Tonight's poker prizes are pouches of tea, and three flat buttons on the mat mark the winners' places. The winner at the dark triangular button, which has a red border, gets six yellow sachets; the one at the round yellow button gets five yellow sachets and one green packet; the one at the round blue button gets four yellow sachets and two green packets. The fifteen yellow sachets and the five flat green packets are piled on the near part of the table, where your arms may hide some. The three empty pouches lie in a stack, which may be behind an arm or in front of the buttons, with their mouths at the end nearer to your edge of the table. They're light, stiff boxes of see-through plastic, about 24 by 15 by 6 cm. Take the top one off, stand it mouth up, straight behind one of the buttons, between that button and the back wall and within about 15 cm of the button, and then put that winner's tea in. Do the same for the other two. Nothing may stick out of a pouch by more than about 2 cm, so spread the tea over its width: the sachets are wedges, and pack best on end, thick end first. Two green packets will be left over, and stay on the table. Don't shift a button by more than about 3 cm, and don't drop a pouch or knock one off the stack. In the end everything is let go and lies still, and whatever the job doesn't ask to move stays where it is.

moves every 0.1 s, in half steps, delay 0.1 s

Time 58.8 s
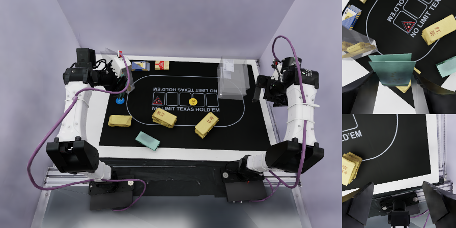C561 R604671366509591540598499480086 L447657383559556558565510425052

L437314650555474416490
L439336652552482431490
L440358653548488445490
L461414638533496465490
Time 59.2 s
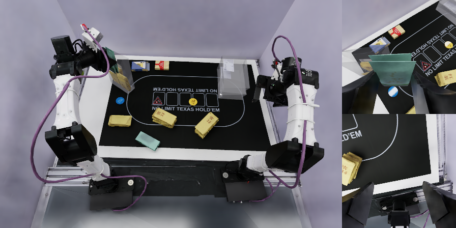C561 R604671366509591540598499480086 L434643405560523577580496440052

L480460620522500479490
L496482589515504490490
L502486568515506496490
L507470540517506499490
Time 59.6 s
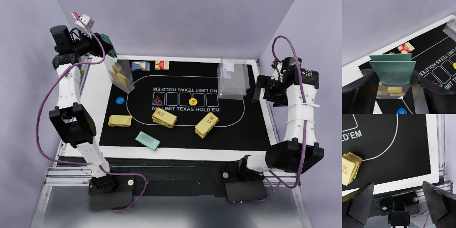C561 R604671366509591540598499480086 L430647423559517579580489442052

L508454519518506500490
L508446504520504502490
L504442502520504502490
L506448501518504500490
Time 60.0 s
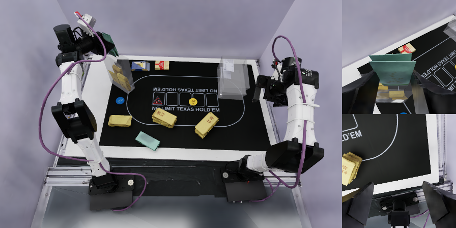C561 R604671366509591540598499480086 L430648425560516578580489441052

L506448501517504502490
L504454499517504502490
L504464499514504501490
L505480496508504501490
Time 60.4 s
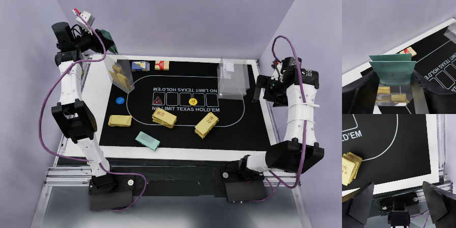C561 R604671366509591540598499480086 L430643426561511579580493440052

L502490496
L501496494
L499498496
L499498496
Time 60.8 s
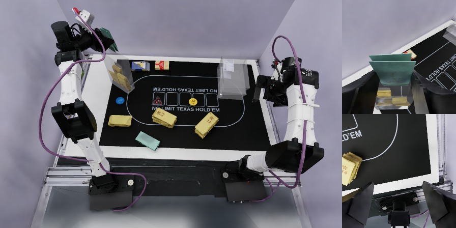C561 R604671366509591540598499480086 L431642425562510578579495438051

hold
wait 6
R489502525517472502471 L500514500497498503490
R477502550534442500471 L501528504495498507490
R467512561553412495478 L501550507496498508490
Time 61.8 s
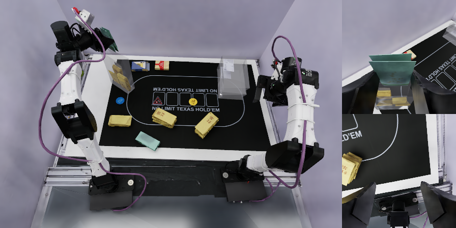C561 R603672367506590543599500486059 L431641425562510578579495438051

R461512566566392489500 L499568511496498508490
R461510563576386479500 L503578510498498507490
R461502566584384472500 L505570512502498506490
R461502566590388465500 L512556508508498506490
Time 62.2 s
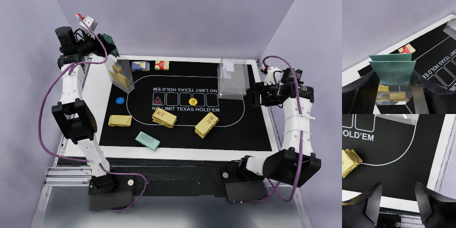C561 R598678370484576563595494531058 L431653425562515577579491439051

R460500564595390458500 L517542504511498507490
R460496559600396451500 L520528502511498507490
R459490557604400447500 L518520500508498506490
R459484554609406444500 L511508504507498505524
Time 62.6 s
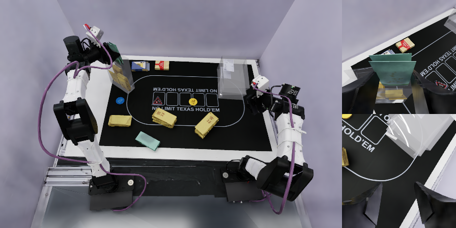C561 R593684373463555575570463561058 L435661424562516577578490439051

R461482550614410440500 L502502506507498505524
R460482543616416436500 L499500508507498505521
R461480537617420434500 L498502507505498503500
R461486535613428435500 L498504507505498503500
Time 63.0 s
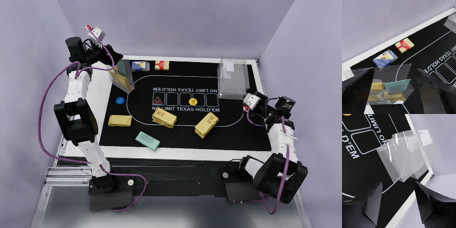C561 R590690376445531578533423554058 L435661424562516577578491438074

R463492531610434438500 L498504507505498503500
R466500528600444446500 L499488486496496501500
R470504527591450451500 L498470463486494499500
R478508536570464463500 L490462412467482498512
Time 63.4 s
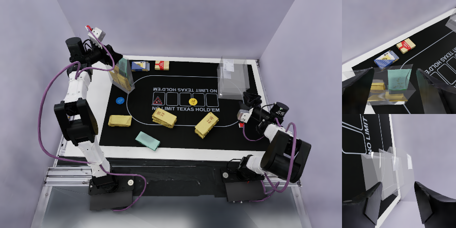C561 R588698381431515571503403523058 L435660423561516578579492440074

R484512544551474474500 L483460369450470500512
R488510549530482486500 L475498329431454505510
R486506556516484494500 L470548304415444508500
R486490540513488497500 L464602293401438512500
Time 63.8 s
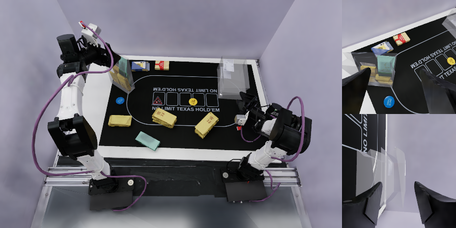C561 R588705388427511567494401509058 L435647401547530583588485455086

R487488521507490499500 L462632293392438517500
R487492503504492502500 L461634296390440524500
R487494500500494503500 L466624292392444529500
R487496500500494503500 L471606301402452532500
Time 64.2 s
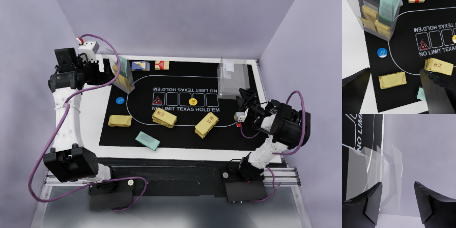C561 R589704390426510567492400505058 L431657375520566573598484487086

R487498500500494503500 L473590310411456534500
R487498500500494503500 L484570358432468525500
R490498500 L494554399450478518500
R496500501 L496538441465486508500
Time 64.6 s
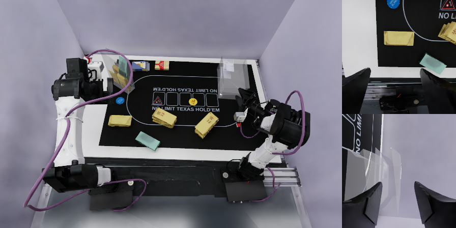C561 R587703390425509565492400505058 L431664354500585552600497504086

L496530467474490503500
L495524478480490501500
L497522484484492500500
L498520488486494499500
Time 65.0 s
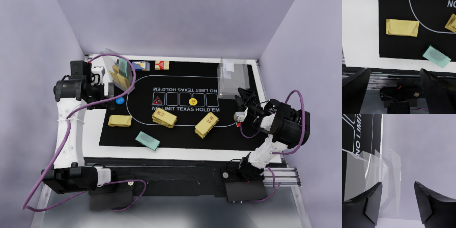C561 R587703390424509564493400505058 L431665352498588548600500506086

L501520489485494497500
L500520490487496497500
L501518494489496499500
L499512498492498499500
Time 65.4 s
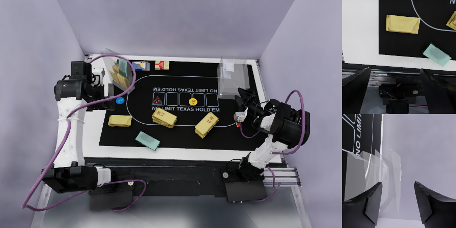C561 R587703390424509564493400505058 L431667350497590544600499508086

L500508500
hold
hold
L500494503
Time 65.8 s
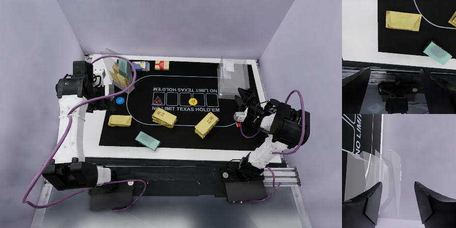C561 R587703390424509564493400505058 L431668350497591541600499509086

L500494503
L500496503
L501496502
L500496503
L501496502
L500496503
L500496503
L500496503
L500496503
L500496503
L500496503
L500496500
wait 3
R502500506
R504500515
R504500527
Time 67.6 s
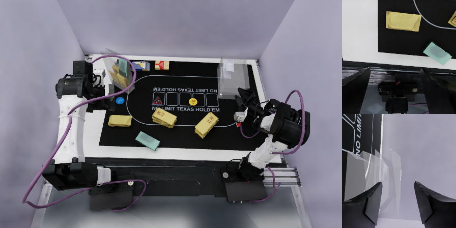C561 R587703391424509564493400505058 L431668350497591542600499509086

R505502535
R502502537498502501500
R503502539
R503500539
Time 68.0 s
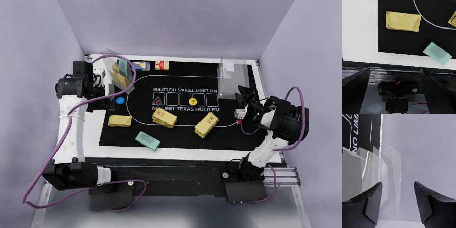C561 R588704396424509564493400505058 L431668350497591542600499509086

R506498542
R505498540
R503500539
R501498530
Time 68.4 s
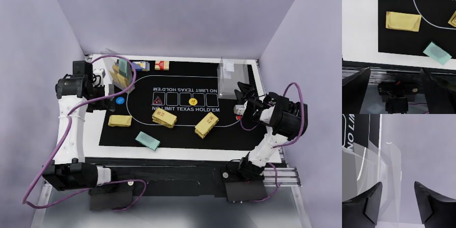C561 R588704402424509564493400505058 L431668350497591542600499509086

R501498523
R500496513
R502498509
R501498504
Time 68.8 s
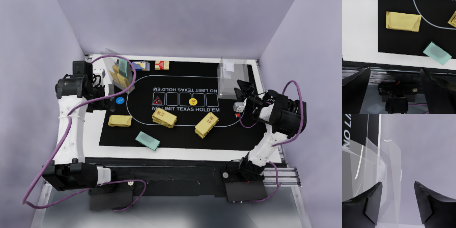C561 R588704404424509564493400505058 L431668350497591542600499509086

R501498504
R501498504
R501498504
R501498504
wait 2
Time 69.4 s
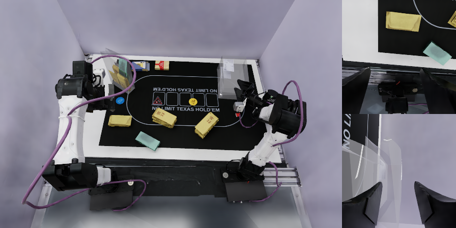C561 R589704405424509565493400506058 L431668350497591542600499509086

hold
hold
hold
R499500498502500499460
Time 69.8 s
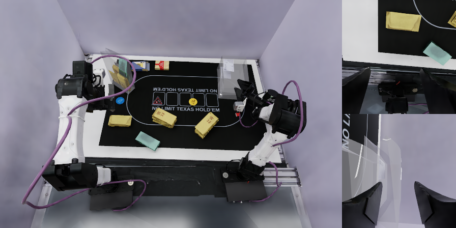C561 R589704405425509565493400506058 L431668350497591542600499509086

R499500498502500499460
R499500498500500500462
R499502498500500500489
R499502498500500500493
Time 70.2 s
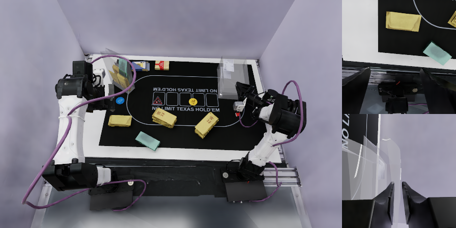C561 R589704405425509565493400505009 L431668350497591542600499509086

hold
hold
hold
hold
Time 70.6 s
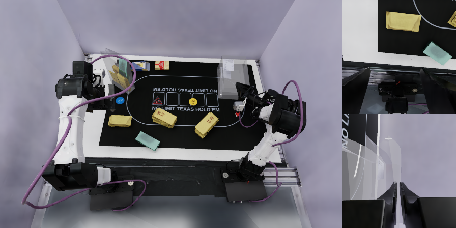C561 R589704405425508565493400505007 L431668350497591542600499509086

hold
R499484498497500503494
R499464498495500507494
R502436499493502511500
R503414500490504516500
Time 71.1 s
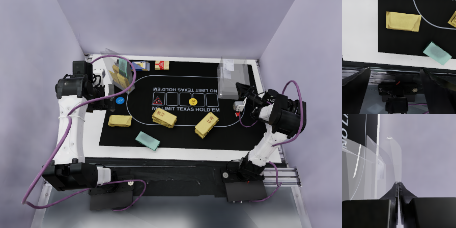C561 R588702405425508565494400505002 L431668350497591542600499509086

R490388503480510519500
R478372511473516520500
R439376511459520523500
R411392511448526528500
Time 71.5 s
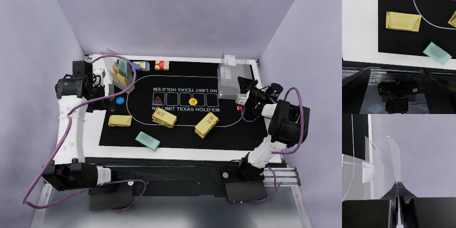C561 R584684406427507568502401513002 L431668350497591542600499509086

R388424509433528535500
R383450509424532540500
R391468509415538542500
R401474509413544543500
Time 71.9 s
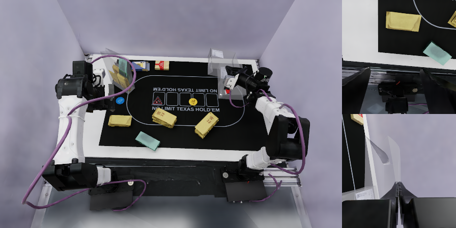C561 R560670408428516568518410539002 L431668350497591542600499509086

R414478509413548543500
R422482510415550542500
R432500515414554540500
R437518515410556538500
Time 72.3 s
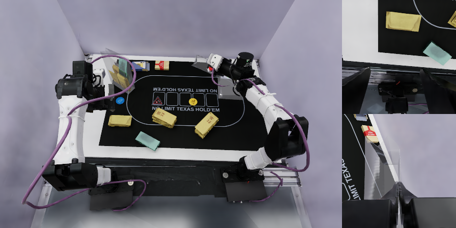C561 R541662410435528571541434563002 L431668350497591542600499509086

R441526513413560536500
R442520512417562532500
R444514510428562529500
R445510509435562525500
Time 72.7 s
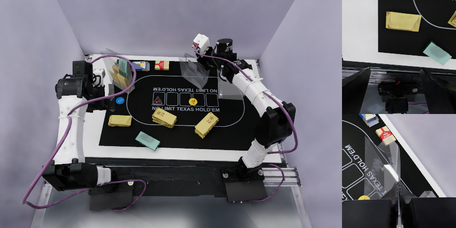C561 R527662416446547570564469570002 L431668350497591542600499509086

R448508512448558525500
R449504516457556523500
R451516519471548521500
R455526524481542518500
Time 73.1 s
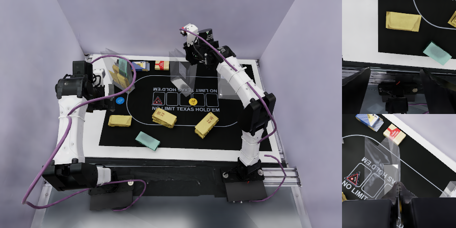C561 R515663422457557570582491557002 L431668350497591542600499509086

R473536514490528513500
R487530513499516508500
R502520512505508506500
R507518512508506506500
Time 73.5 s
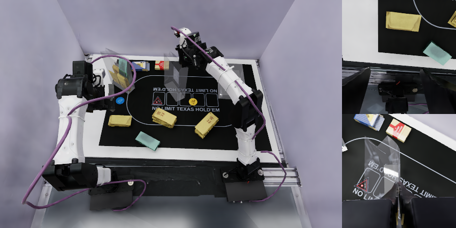C561 R511674423462562569587498550002 L431668350497591542600499509086

R511510507508504504500
R516518494503504500500
R519514492
R519514492
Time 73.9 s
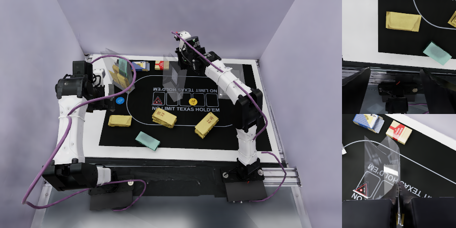C561 R510675424460557572587499549002 L431668350497591542600499509086

R519514492496502495500
R519514492496502495500
R519514492495502494500
R519514492495502494500
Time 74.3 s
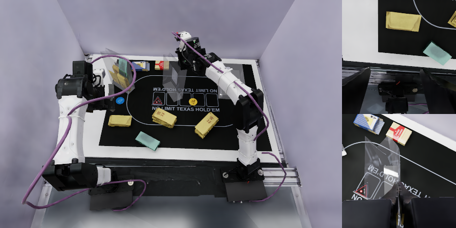C561 R510675424460556572587499549002 L431668350497591542600499509086

R519514492495502494500
R518514490495502494500
R516514492495502494500
R512514493495500494500
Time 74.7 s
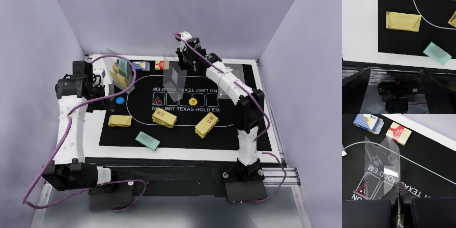C561 R511675423460556572587499548002 L431668350497591542600499509086

R511514494495500494500
R508514494495500494500
R508514494495500494536
R506512495495500494536
R503506497497500497529
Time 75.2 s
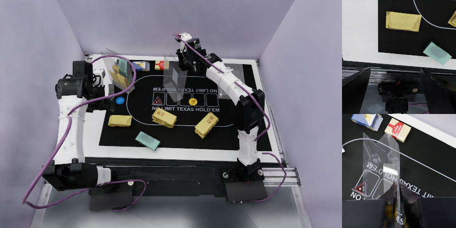C561 R513680421464563569588498548034 L431668350497591542600499509086

R489478515509500505500
R482466525516500510500
R482464525516500510500
R483464527515500511500
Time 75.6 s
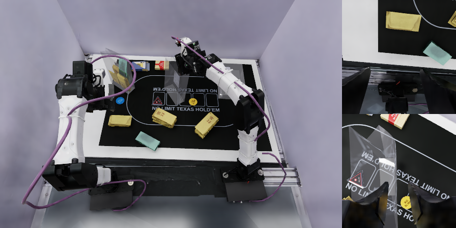C561 R514682420465566567588497548037 L431668350497591542600499509086

R488452517510500510500
R495440507505500506500
R494412499511498507500
R500398490512498508500
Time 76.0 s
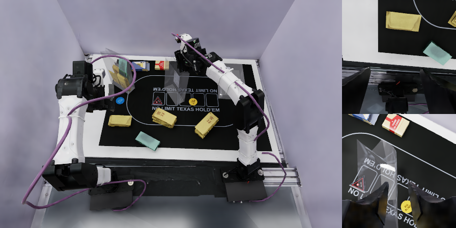C561 R513674422463560571588497548037 L431668350497591542600499509086

R515408464519498510500
R530410439524498514500
R547420409530498514540
R551406401539500519540
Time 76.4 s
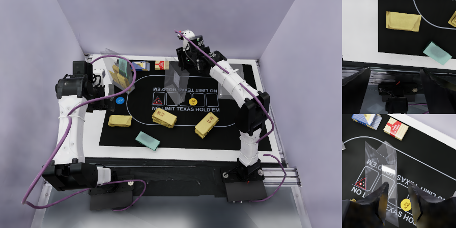C561 R517670415462558572588497548046 L431668350497591542600499509086

R546412408549500525540
R537432413551500528513
R519472422551500528508
R504496429553500529500
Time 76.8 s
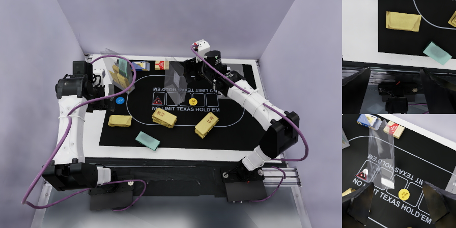C561 R527665398459542581588496547086 L431668350497591542600499509086

R484518446551500530500
R475526461550500532500
R467526476547500531500
R465526482544500531500
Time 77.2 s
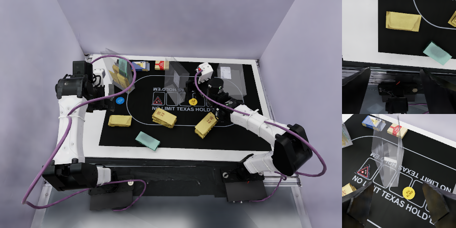C561 R526678389456526586588495547086 L431668350497591542600499509086

R462528498539500528500
R461540506530500524500
R467540520520500515500
R472534523512498508500
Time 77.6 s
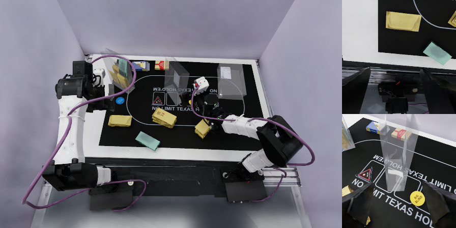C561 R521691388455515588589496546086 L431668350497591542600499509086

R480504517511498507500
R486484509509498508500
R488470505510498510500
R490468503509498508500
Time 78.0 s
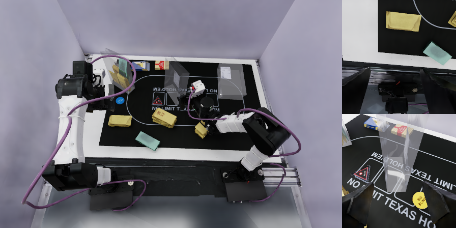C561 R520695390455514588589496546086 L431668350497591542600499509086

R491474502508498506500
R490478500507498505500
R492480499507498505500
R493482501504498505500
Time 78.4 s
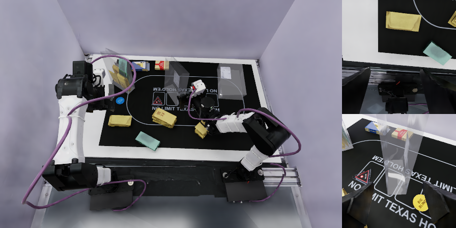C561 R520693390455511588589497546086 L431668350497591542600499509086

R494488499
R494492499
R495494497
R495496497
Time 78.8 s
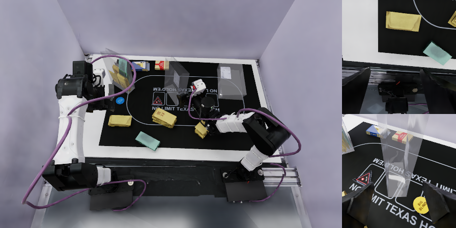C561 R519692391454510588589497546086 L431668350497591542600499509086

R496498498
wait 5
R495500509
R490502519
R481504534
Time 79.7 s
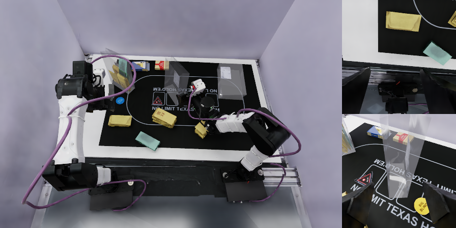C561 R518690391454508588589497546086 L431668350497591542600499509086

R477518545
R480532548492500494500
R484536547492500494500
R492534538492500494500
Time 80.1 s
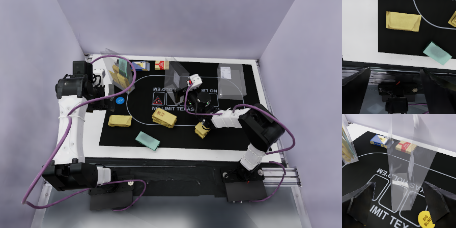C561 R513687397452505588588498548086 L431668350497591542600499509086

R497534534492502494500
R502540522491502492500
R505540512491502492500
R508542506491502492500
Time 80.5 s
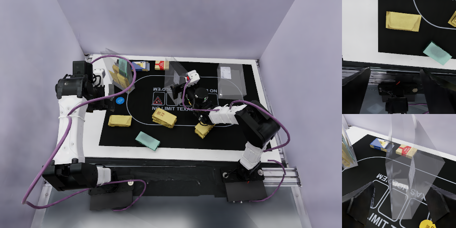C561 R511687401452504588588498548086 L431668350497591542600499509086

R509540505491502492500
R509540505491502492500
R509540505491502492500
R509538505491502492460
